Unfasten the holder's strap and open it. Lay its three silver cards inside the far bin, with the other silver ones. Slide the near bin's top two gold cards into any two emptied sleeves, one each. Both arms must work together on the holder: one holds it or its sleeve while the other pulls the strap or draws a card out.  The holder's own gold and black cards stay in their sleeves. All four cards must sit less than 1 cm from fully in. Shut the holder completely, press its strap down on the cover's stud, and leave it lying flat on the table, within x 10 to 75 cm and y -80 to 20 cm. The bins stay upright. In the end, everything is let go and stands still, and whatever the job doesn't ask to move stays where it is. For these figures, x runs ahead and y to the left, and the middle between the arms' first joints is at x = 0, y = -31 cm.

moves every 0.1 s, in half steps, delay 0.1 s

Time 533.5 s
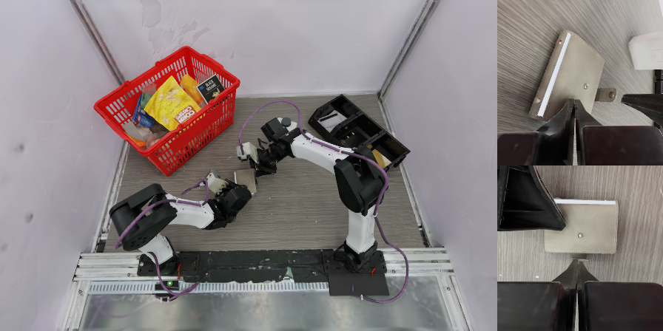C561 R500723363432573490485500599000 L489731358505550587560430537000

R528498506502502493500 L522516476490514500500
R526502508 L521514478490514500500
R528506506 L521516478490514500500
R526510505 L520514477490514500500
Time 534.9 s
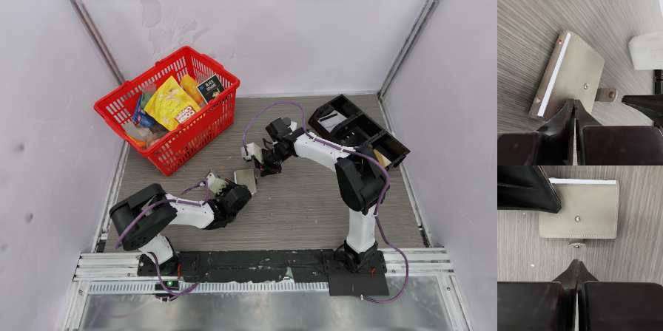C561 R504725364435575492486499599000 L489731358505550587560430537000

R502494496 L522516476490514500500
R502494496 L522516476490514500500
R500494497 L523516477490514500500
R500494497 L521516478490514500500
R499494498 L521514478490514500500
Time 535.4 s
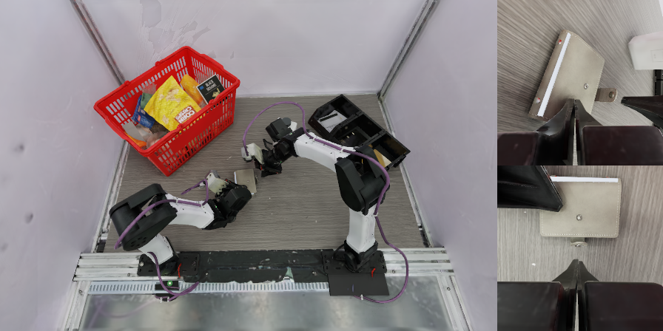C561 R505726364435576491486500599000 L489731358505550587560430537000

R499494498 L522514476490514500500
L523514477490514500500
L520516477490514500500
L520516477490514500500
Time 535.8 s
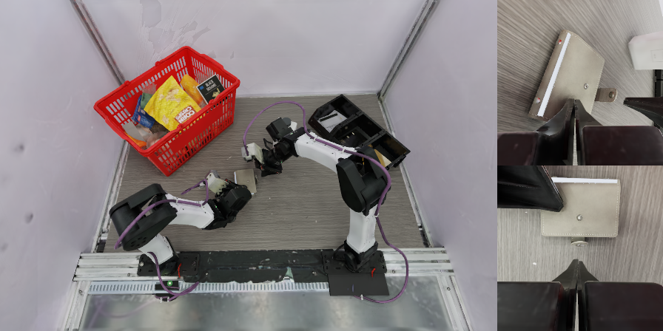C561 R505725364435576491486499599000 L489731358505550587560430537000

L520516477488514501500
R494522499 L520516477490514500500
R490542500 L523514477490514500500
R483550501 L523514477490514500500
R474548505 L521516478490514500500
R465538507 L520516477490514500500
R458532502 L522516476490514500500
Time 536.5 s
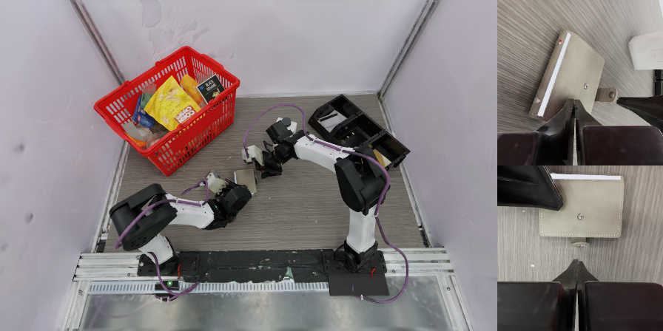C561 R504728363435576492486499599000 L489731358505550587560430537000

R459524499 L523514477490514500500
R458516502 L520516477490514500500
R458510507 L521514478490514500500
R456504511 L521514478490514500500
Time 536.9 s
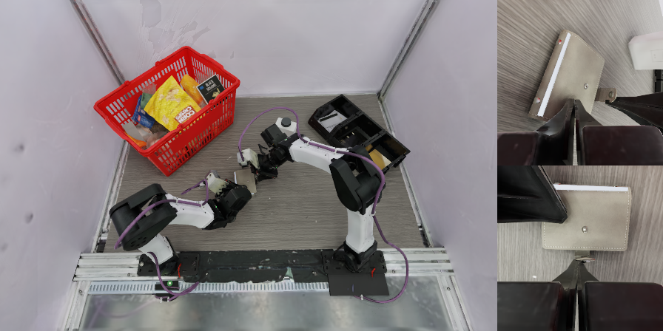C561 R501730361436576491485500599000 L489731358505550587560430537000

R454500513 L522516476490514500500
R456500511 L522516476490514500500
R460502511 L521514478490514500500
R459502509 L521514478490514500500
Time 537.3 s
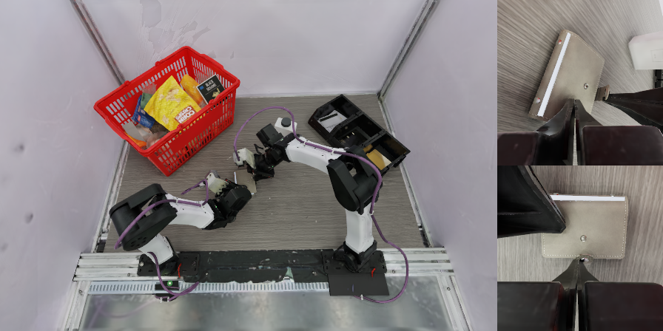C561 R498729362436577491486500599000 L489731358505550587560430537000

R458504507 L521516478490514500500
R456508509 L523516477490514500500
R458512507501500507500 L522514476490514500500
R461512508501500507500 L523514477490514500500
